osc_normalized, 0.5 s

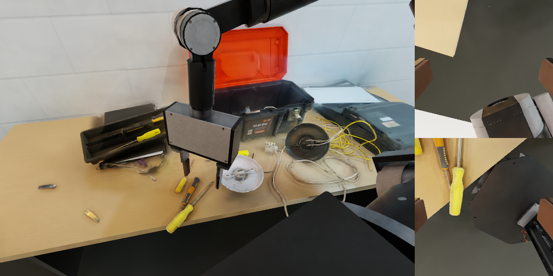R 366 -158 170, -8 6 -99, -84 -55 4, 74. L 493 462 278, 0 1 -100, -100 0 0, 74. Base. Head -30 42. Camera 121 -30 539, 64 -37 -67, -50 -87 0

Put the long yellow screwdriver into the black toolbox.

[0.133, 0.280, -0.465, -0.090, -0.108, -0.256, -1.00, 0.000, 0.000, 0.000, 0.000, 0.000, 0.000, -1.00, 0.000, 0.000, 0.001, 0.000, 0.000]
